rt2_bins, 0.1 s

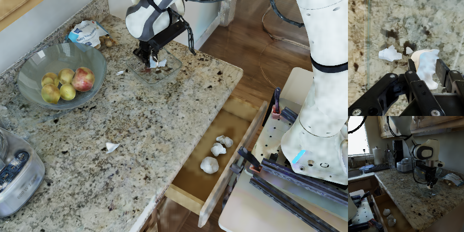R 579 -96 60, -2 -2 -100, 23 97 -2, 34. Camera 83 660 946, 28 -52 -80, -88 -47 0

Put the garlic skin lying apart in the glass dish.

0 128 128 123 128 128 128 254
